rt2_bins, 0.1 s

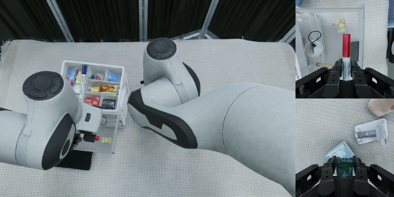R 462 -27 138, 1 -1 -100, -96 -29 0, 33. L 298 213 204, -8 8 -99, -99 8 9, 15. Camera 173 -5 884, 36 1 -93, 6 -100 1

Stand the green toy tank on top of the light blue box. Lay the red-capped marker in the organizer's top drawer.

0 128 128 123 128 128 128 254 128 128 124 128 128 128 255
